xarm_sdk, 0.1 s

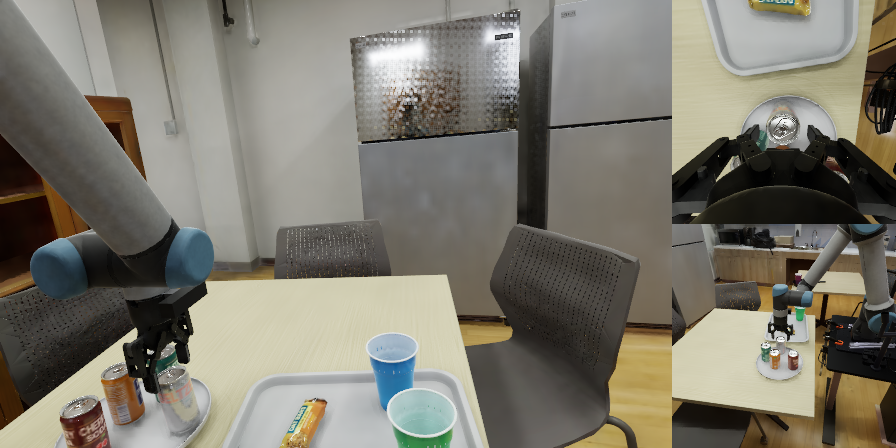R 463 159 115, 0 -1 -100, -100 -5 0, 76. Camera -19 -339 503, 92 31 -24, 29 -95 -10
arm.set_servo_cartesian([463.5, 159.3, 114.8, -179.9, -0.3, -87.3])
arm.set_gripper_position(757)

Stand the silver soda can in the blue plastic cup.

arm.set_servo_cartesian([464.1, 158.6, 115.5, -179.9, -0.3, -87.4])
arm.set_gripper_position(716)
